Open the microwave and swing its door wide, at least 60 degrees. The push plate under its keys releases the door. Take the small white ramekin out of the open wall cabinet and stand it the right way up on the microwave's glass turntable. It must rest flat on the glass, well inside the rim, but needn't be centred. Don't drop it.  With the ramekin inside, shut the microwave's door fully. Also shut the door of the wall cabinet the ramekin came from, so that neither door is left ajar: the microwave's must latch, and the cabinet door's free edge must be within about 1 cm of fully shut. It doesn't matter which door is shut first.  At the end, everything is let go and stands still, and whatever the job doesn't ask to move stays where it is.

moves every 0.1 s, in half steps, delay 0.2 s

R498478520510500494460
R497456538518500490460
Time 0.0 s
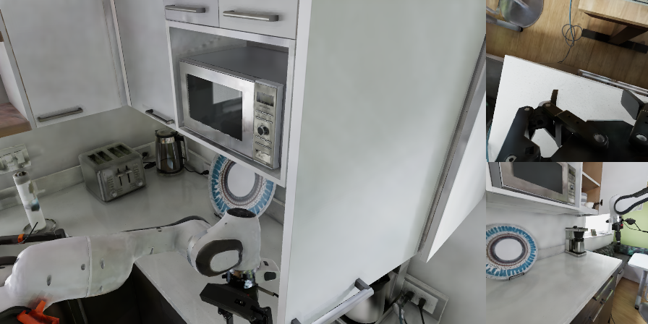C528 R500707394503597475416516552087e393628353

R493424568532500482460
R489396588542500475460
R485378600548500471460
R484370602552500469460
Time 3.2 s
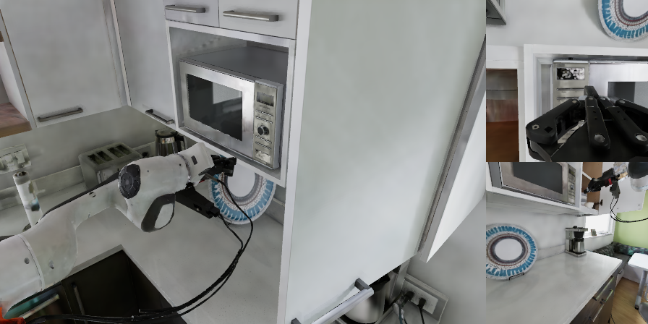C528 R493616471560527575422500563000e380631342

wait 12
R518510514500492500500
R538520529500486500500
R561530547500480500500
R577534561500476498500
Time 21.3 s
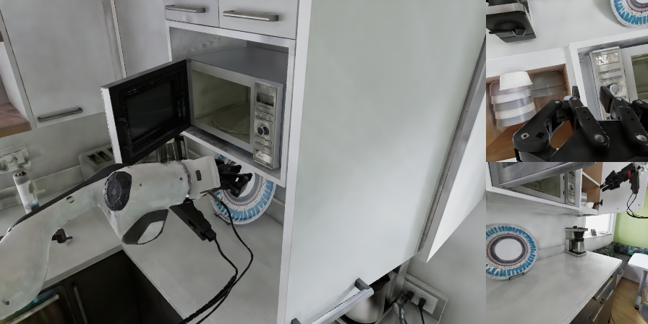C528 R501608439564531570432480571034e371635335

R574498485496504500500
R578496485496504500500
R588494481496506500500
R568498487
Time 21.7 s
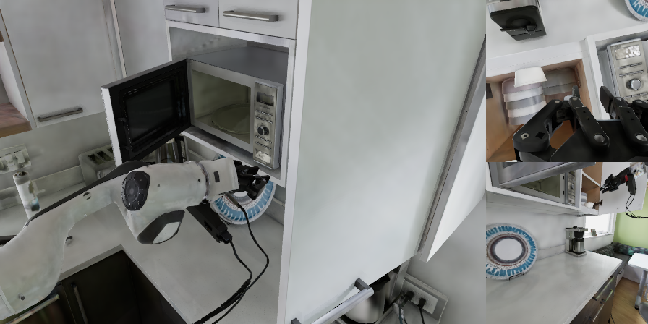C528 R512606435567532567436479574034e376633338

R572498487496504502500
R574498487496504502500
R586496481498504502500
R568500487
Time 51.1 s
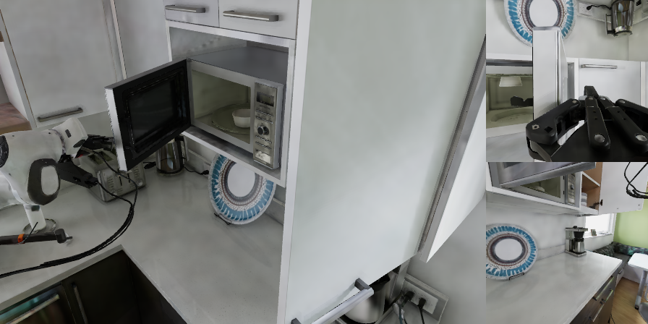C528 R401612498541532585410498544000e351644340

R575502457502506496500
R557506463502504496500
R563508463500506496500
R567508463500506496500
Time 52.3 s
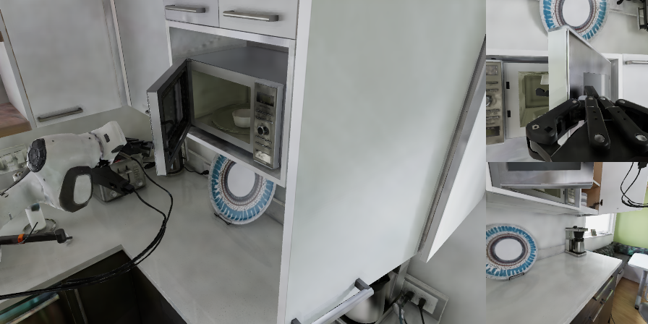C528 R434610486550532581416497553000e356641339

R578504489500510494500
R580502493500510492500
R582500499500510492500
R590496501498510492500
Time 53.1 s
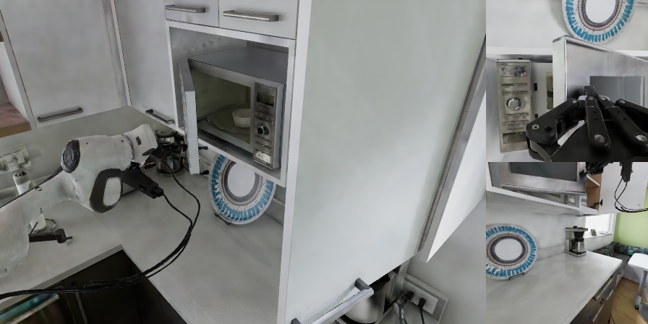C528 R457612484557532576421497561000e362636346

R572492517500508494500
R574492525500508494500
R574492533500508494500
R583492539500508494500
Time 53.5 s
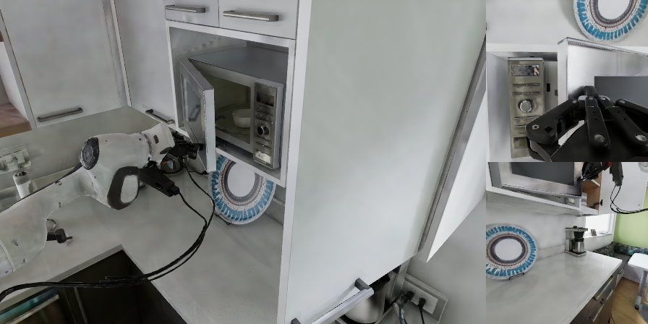C528 R469612486561532573424497564000e367633351

R562492531500508496500
R567492537500508498500
R569490543502508498500
R561488541502508496500
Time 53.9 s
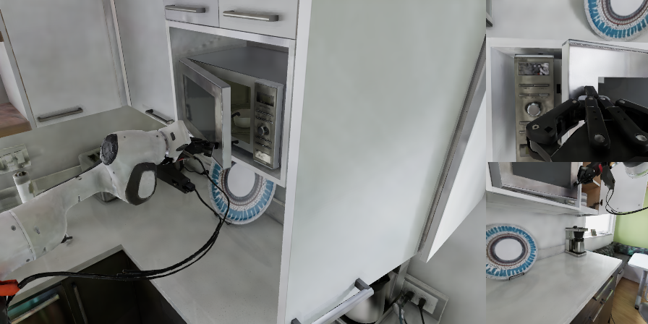C528 R480612489564532570426499567000e373631358

R561490545502508496500
R561490547502508496500
R551490545502508498500
R545490545504506498500
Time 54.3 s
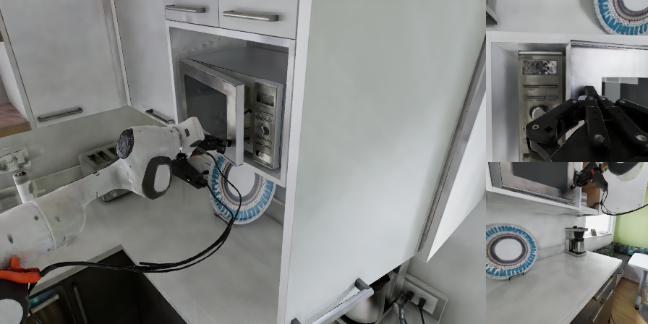C528 R490612493567532567429500570000e380630364

R535490539504506498500
R527490538
R520490534
R520490534
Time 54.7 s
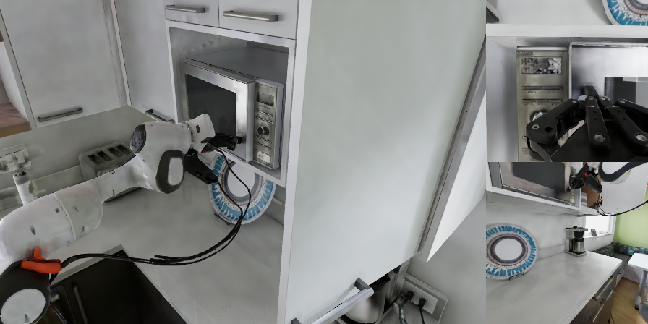C528 R497612498569531565432499573000e386629369

R520492534
R518492534
R518492534
R516492534
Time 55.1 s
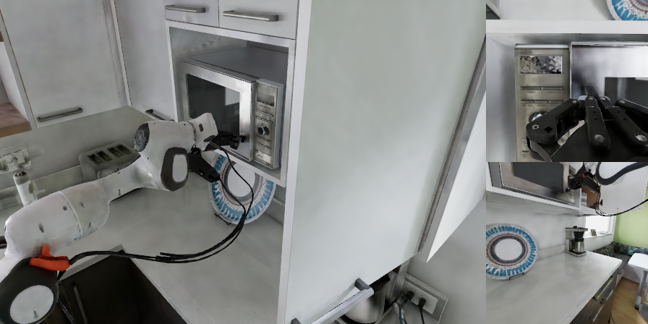C528 R500612500570531564433499574000e389629371

R512492530
R510492528
R500500500500500500500
hold
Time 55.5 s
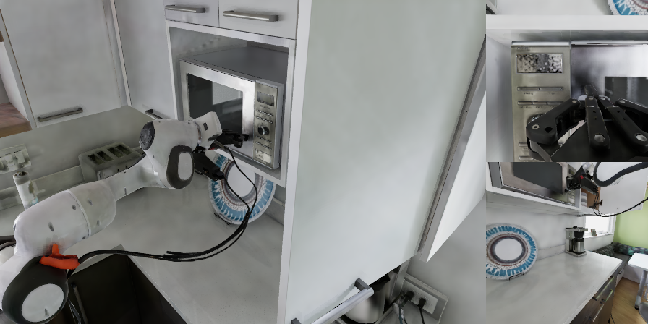C528 R502612502570531564433499574000e392629372

R498500498
hold
R496500496
R494500496
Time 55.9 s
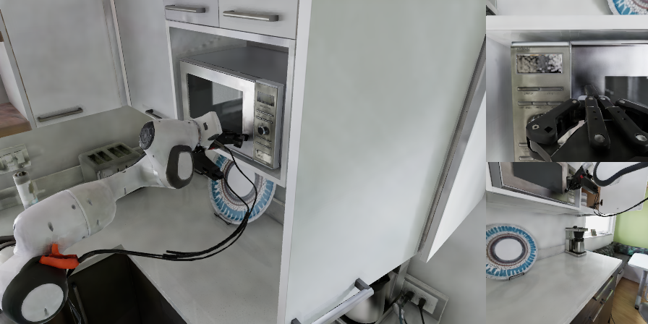C528 R502612502570531564433498574000e392629372

R494500496
R494500496
R482500476
R467498456
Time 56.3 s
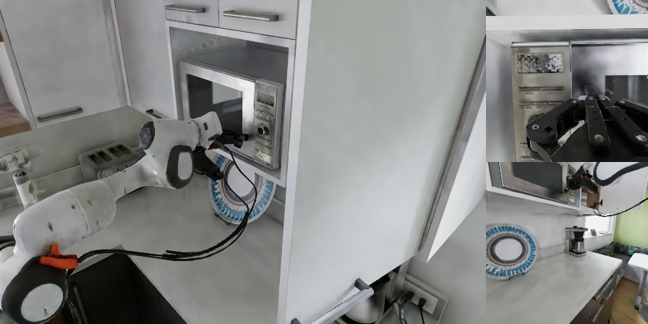C528 R502611502570531564433497574000e391629372

R453498431
R439502415
R437506415
R447512405496504496500
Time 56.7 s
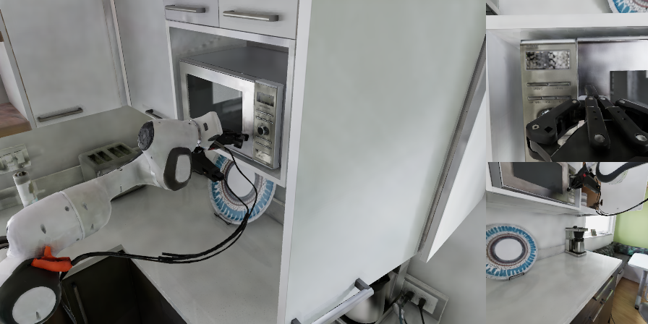C528 R502609497569531565433496574000e388629370

R458518397496506498500
R466520392496506498500
R474522388496508500500
R478524388496508500500
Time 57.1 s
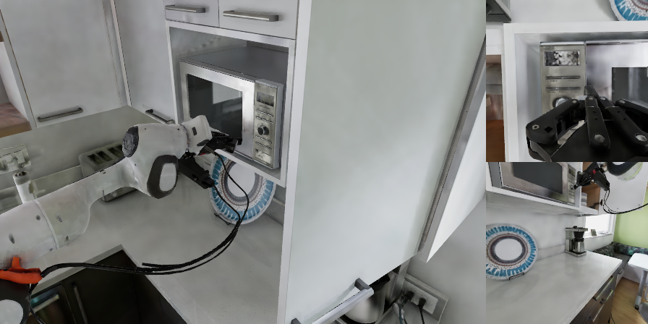C528 R497608485571530564434497575000e379630364

R480524388496508500500
R479526416496504500500
R479526416494504502500
R481526412494504502500
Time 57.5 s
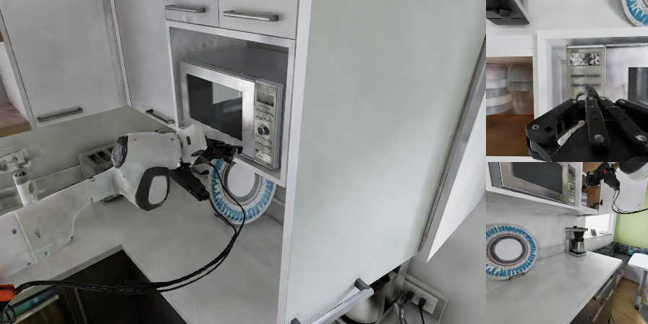C528 R498607470574529560438498578000e372631358

R483524400496504502500
R481522420
R481524418496502502500
R481526416496502502500
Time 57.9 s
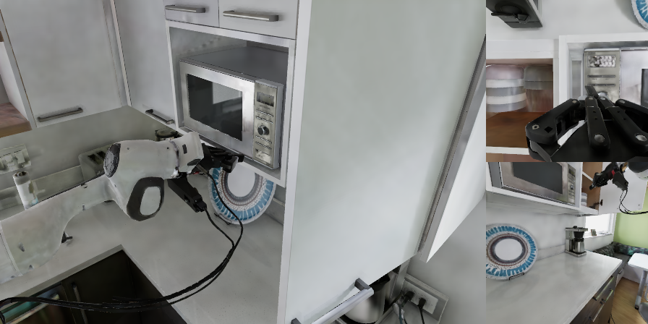C528 R499608458577529557440498580000e367633353

R483526404496504502500
R481524424
R481524422496502502500
R481526420496502502500
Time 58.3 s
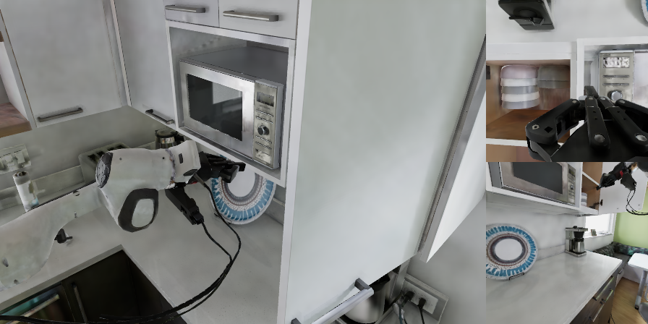C528 R499608446579529554443499582000e363635348

R485526408496502502500
R483526426
R483526424498500504500
R483526422498500504500
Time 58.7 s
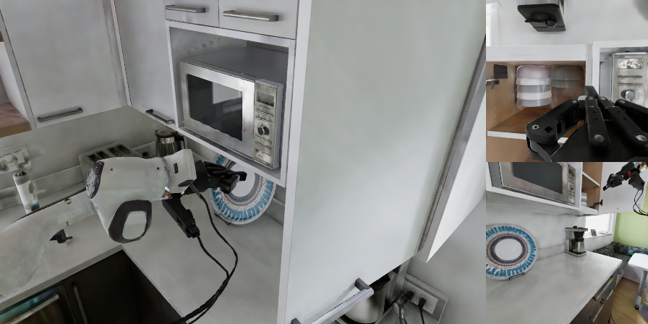C528 R500608434581529551446500584000e359638345

R487526410498502502500
R485524430
R485526428498500502500
R485526426498500504500
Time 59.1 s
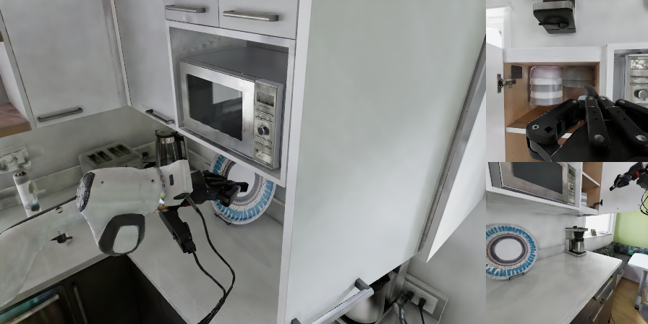C528 R501608422582529549449500586000e355640341

R489528414498502504500
R487526432
R487526430496502502500
R489526426
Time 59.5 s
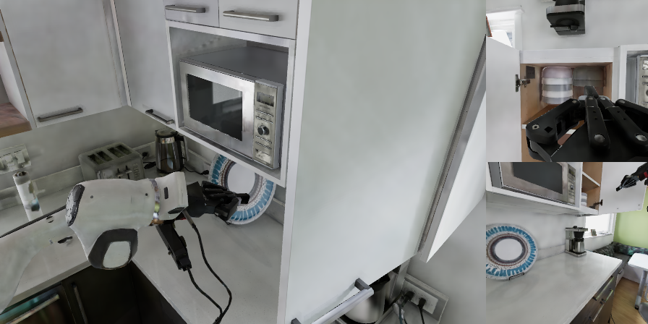C528 R501608410584529546452499588000e352643338

R493528412496504502500
R493528428
R493528426496504502500
R493528428494504502500
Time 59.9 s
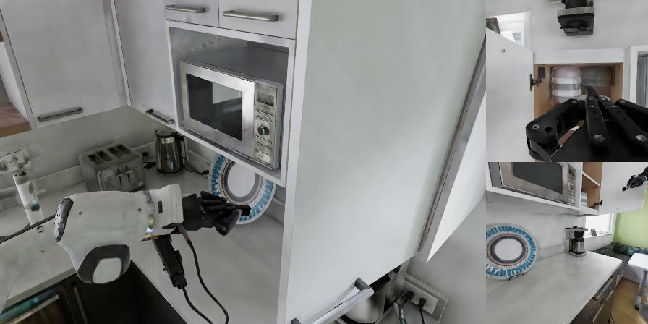C528 R502608399585529545454499589000e350646335

R495528424494504502500
R495528428494504502500
R493528448494502502500
R493528458494502502500
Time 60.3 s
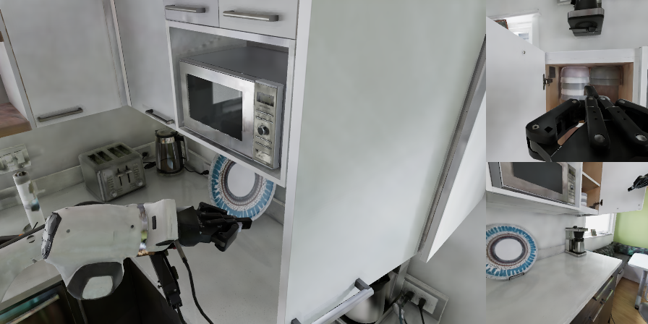C528 R502608389586528543456499590000e348648334

R495528466494502502500
R496530468494502504500
R496530470492502504500
R496528472492502504500
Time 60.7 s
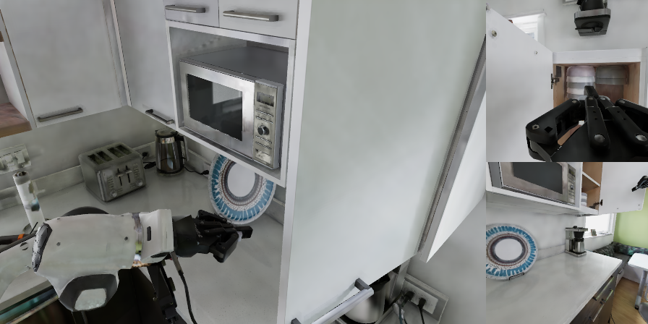C528 R502608383587528541457499590000e347649332

R496526474494500502500
R496526474494500502500
R496526474494500502500
R496526482494500504500
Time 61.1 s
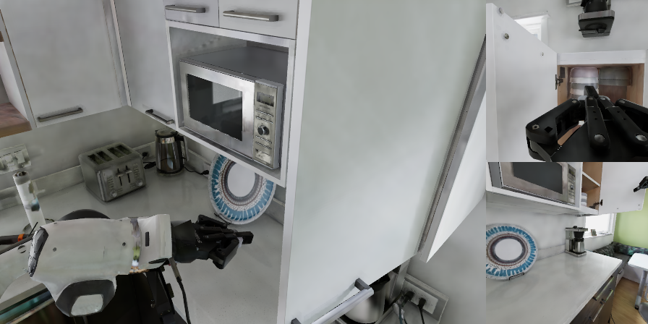C528 R503608379587528540458499591000e346649332

R494526488494500504500
R494526494494500504500
R494524494494500502500
R494524494494500502500
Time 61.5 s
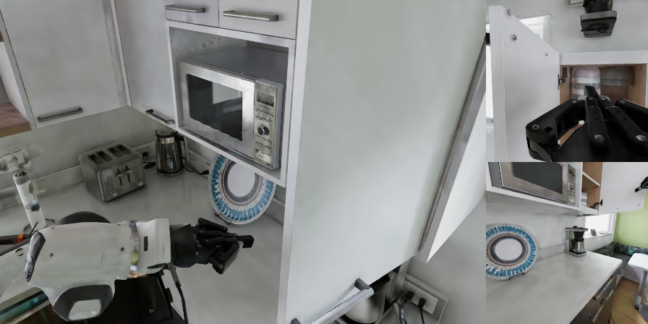C528 R503609377587528540459499591000e346650332

R494524494
R494522496
R496516498
R496510502
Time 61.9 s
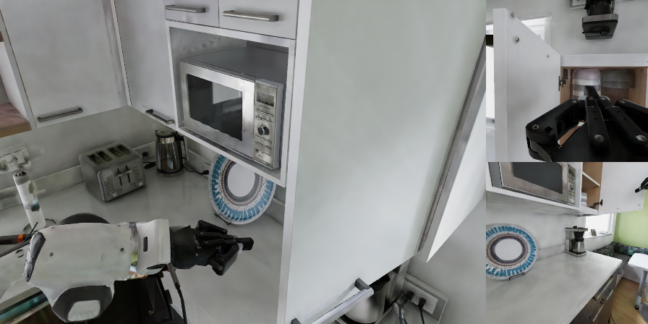C528 R502610376587530539459501591000e346650332

R498504504
R498500506
R500496506
R500496506
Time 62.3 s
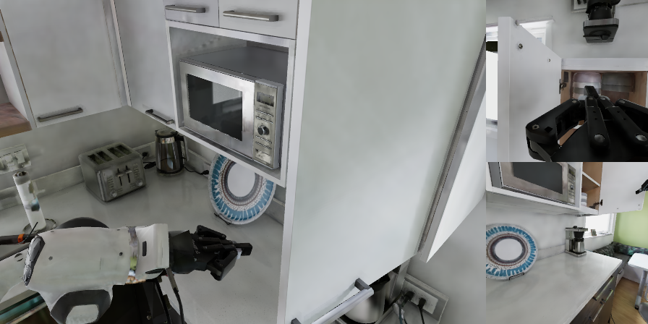C528 R502612376587531538459502591000e345651331

R502496504
R502496502
R502496500
R502496498
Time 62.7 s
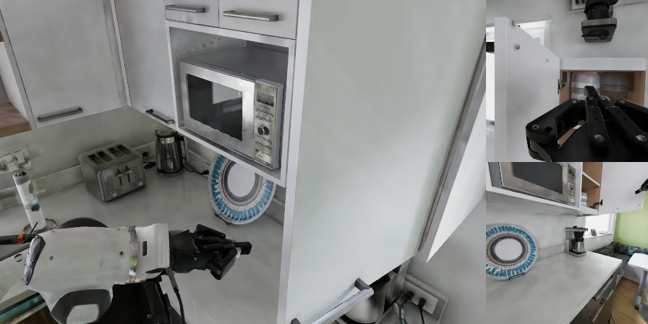C528 R502612377587531539459501591000e345651330

R502496498
R502496498
R502496500
R502496500
R502496500
R502496500
R502496500
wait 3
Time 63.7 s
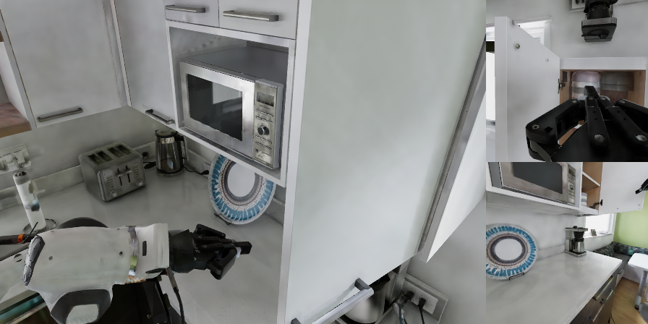C528 R502612376587530539459501591000e345651330

hold
R496500472
R489500444502500502500
R485502418
R481504404
R477506406
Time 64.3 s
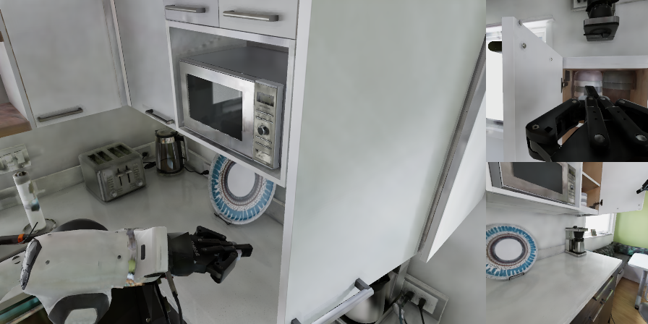C528 R502611372587530538460500592000e345652330

R485506410498494502500
R493506412498494502500
R501504424496494502500
R515504426496494500500
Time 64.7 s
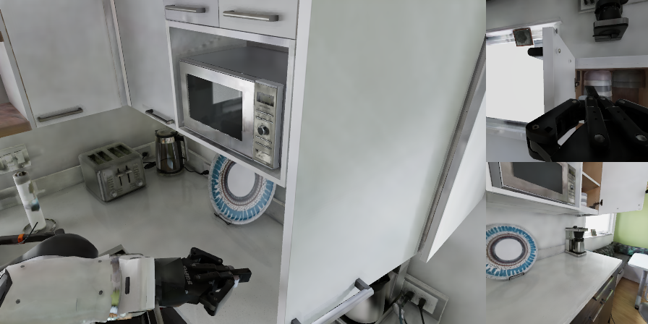C528 R501611357588530538461498592000e344655326

R527502428496494500500
R529502438496494500500
R547502445496494500500
R561500451494494500500
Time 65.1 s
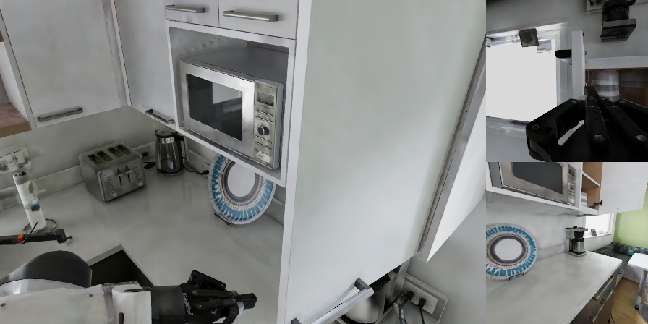C528 R503612345588530538461497592000e346655322

R557500465494494502500
R572496483494496500500
R582494501494496500500
R566494505494496498500
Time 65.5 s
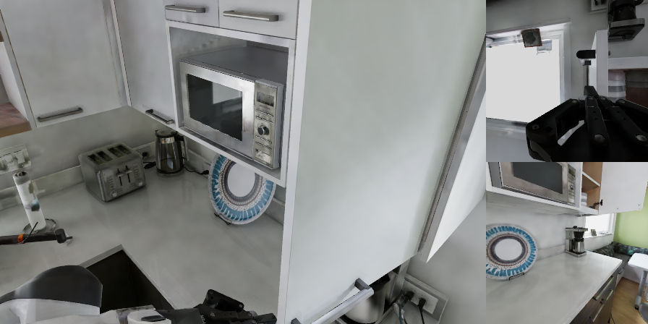C528 R511613337587530539460497592000e352653319

R564492521
R561490535
R543490543
R529490548
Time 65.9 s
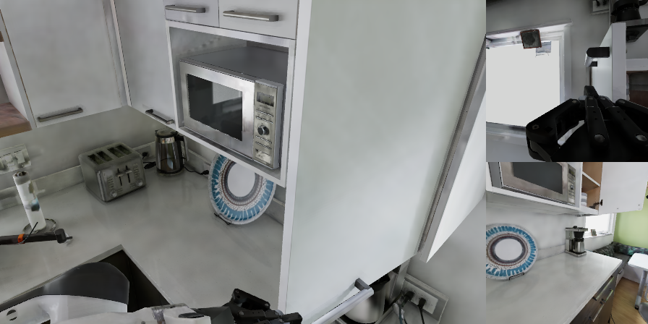C528 R520613339586532539459498591000e359648318

R507490548
R491490548
R479492552
R500500500500500500500
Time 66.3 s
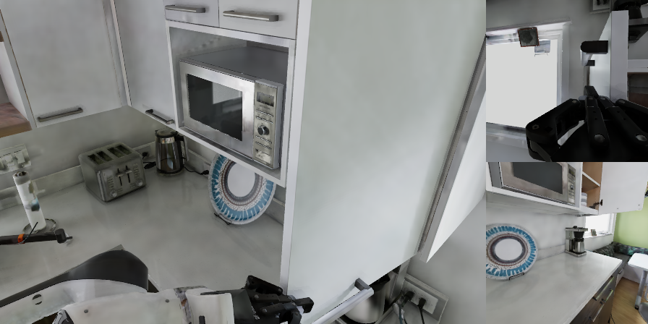C528 R525613345586532539458500591000e363645319

R500500500
R504504490
R502502492
R500500496
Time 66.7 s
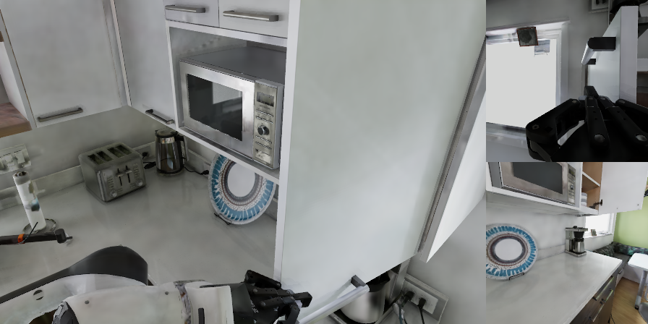C528 R525612347586532539459500591000e363645320

hold
hold
hold
hold
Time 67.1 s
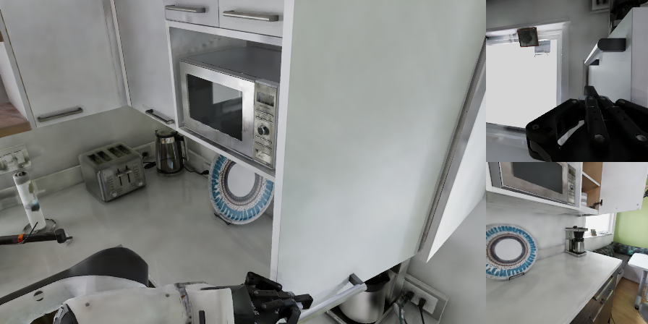C528 R525613346586532539459500591000e363645320

hold
hold
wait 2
R496498508
R492498516
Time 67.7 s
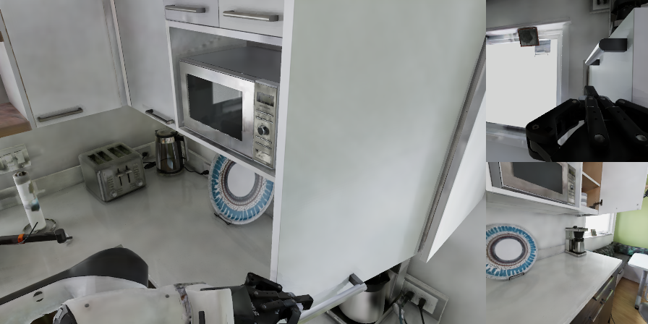C528 R525613346586532539459501591000e363645320

R486498528
R481496540
R471498554502498500500
R465504565504498500500
R455508579506496500500
R451512591506496500500
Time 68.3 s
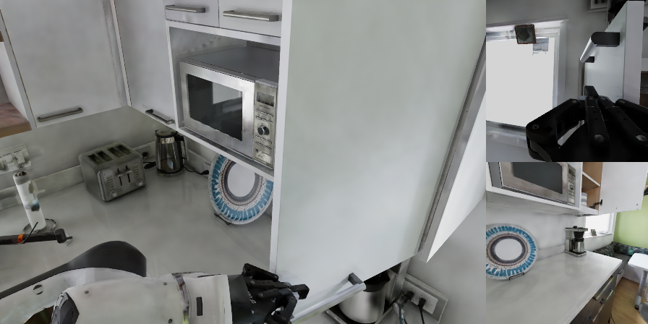C528 R523611351586532540457502590000e363645320

R455512579506498500500
R457514581506498500500
R459514581506498500500
R459514587506498502500
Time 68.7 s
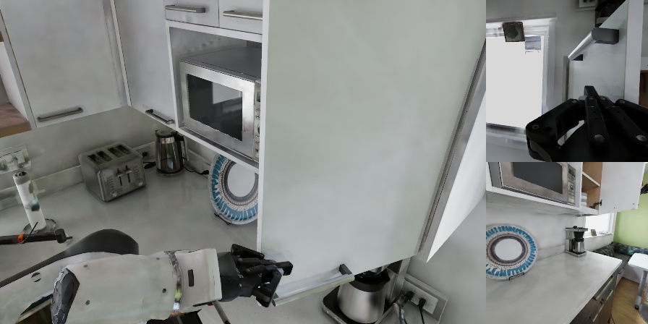C528 R518610363584532544453503588000e361646321

R469514562506500502500
R473514566506500502500
R475514570506500502500
R475514584506498502500
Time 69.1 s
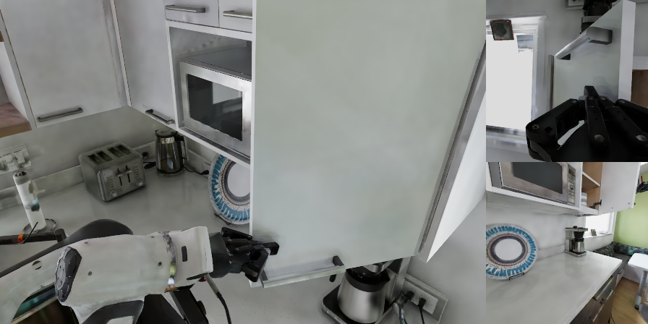C528 R514610375583531547450503587000e359646322

R479514566506500502500
R485514574508500502500
R491514580508498502500
R495514592508498502500
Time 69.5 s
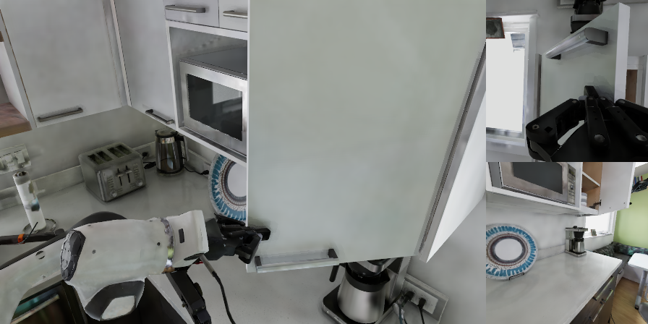C528 R511610385581531549448503585000e359645323

R499512572508498504500
R503512580508498504500
R505510586508496504500
R507508596508496504500
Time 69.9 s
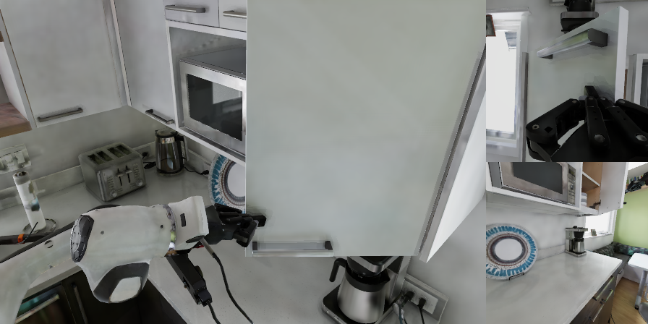C528 R509611396581531550446503584000e360644326

R507506576508496504500
R513504582508496504500
R519500584508496504500
R523498596508496504500
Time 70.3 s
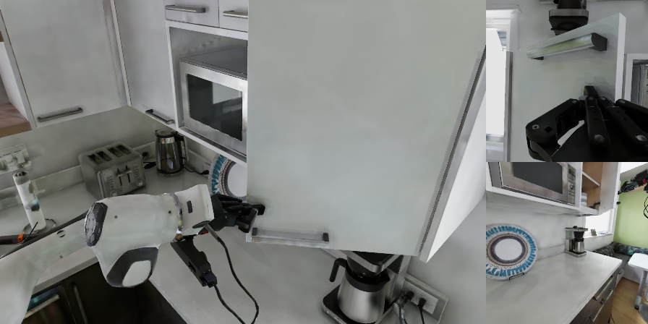C528 R510612408579531553444503583000e363641328

R523498576506498504500
R529500582506496504500
R533498584508496504500
R539498593508496504500
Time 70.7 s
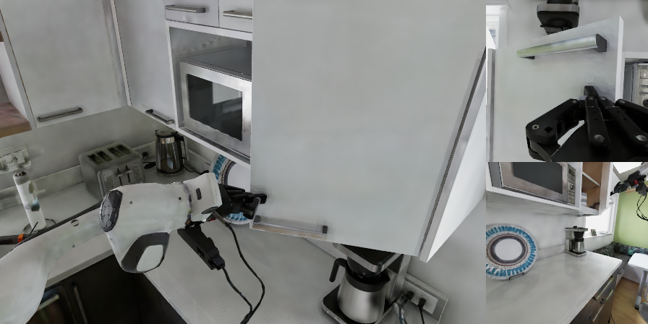C528 R511612419577531555441503581000e368637332

R533498574508498504500
R539498577508498504500
R543498579508496504500
R549498587508496504500
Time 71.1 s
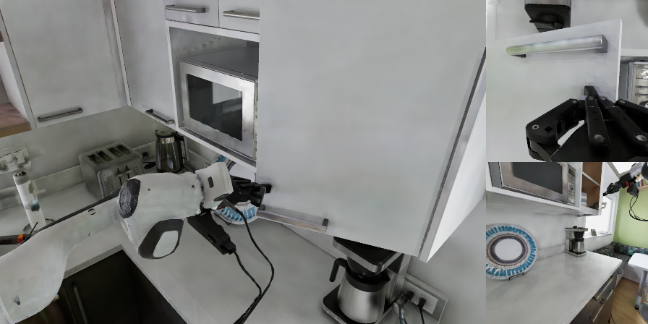C528 R516612431576532557439504579000e375633337

R557498591508494504500
R563498595508494504500
R559498579508496504500
R561498573506496502500
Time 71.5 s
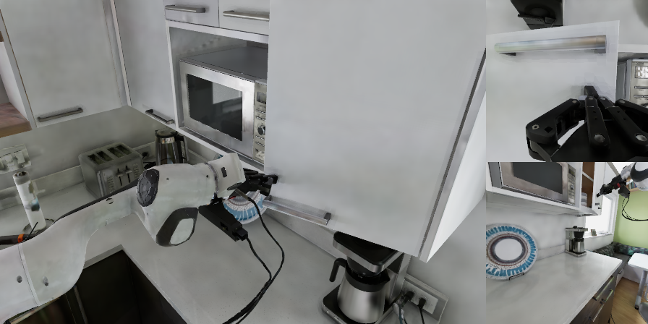C528 R520612441574531560436503577000e382631342

R561496565504496502500
R549496547
R547494539504496500500
R543496535504496502500
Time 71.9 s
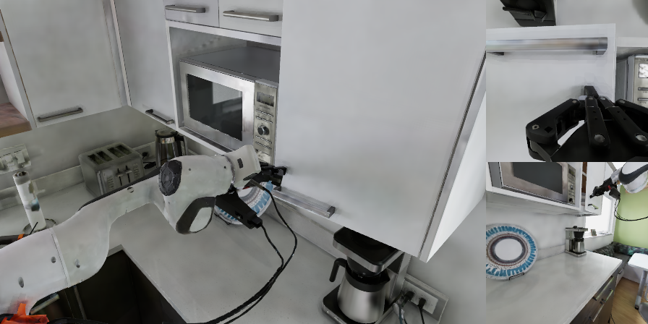C528 R527613452572532562434502575000e391629349

R534496525506498502500
R532498524
R530500522504498502500
R526502516
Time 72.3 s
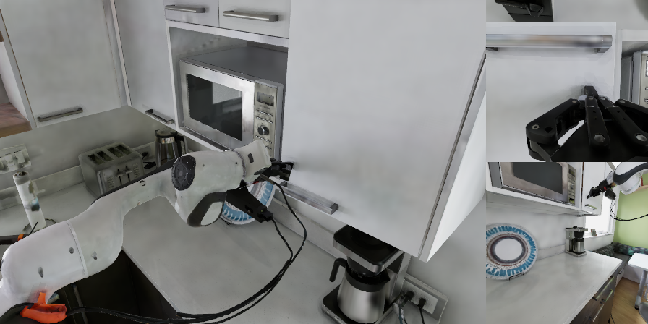C528 R532612456571531563433502574000e396628353

R526502516
R524502514
R520502512
R522504512
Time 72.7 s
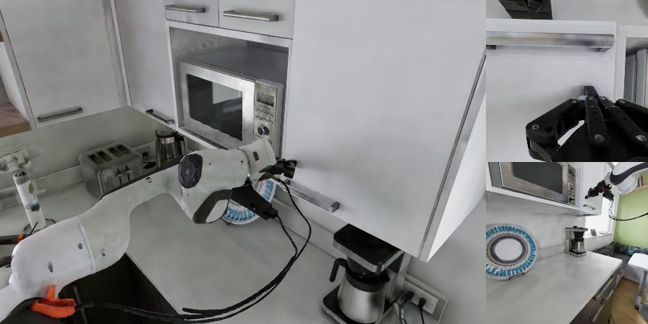C528 R534612459571531564432502574000e399628355

R522504512
R520504510
R520504510
R520506510
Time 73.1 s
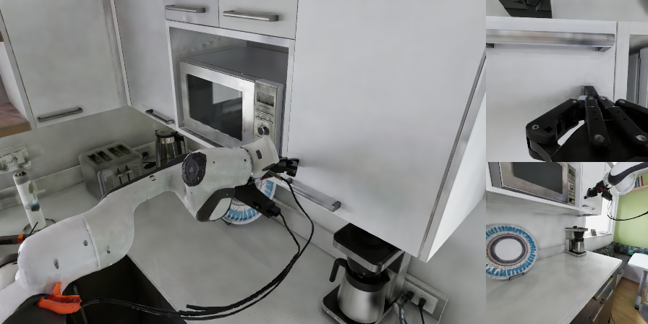C528 R536611460571531564432502574000e400628357

R518506506
R516506506
R516506506
R516506506
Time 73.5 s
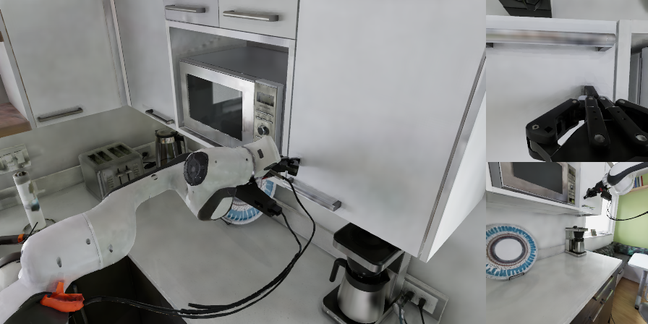C528 R536611461570531564432502574000e401628358

R516506506
R516506506
R516506506
R516506506
R502506494504500504540
R488506482504500504540
R463506465504500504540
R439508447504500504540
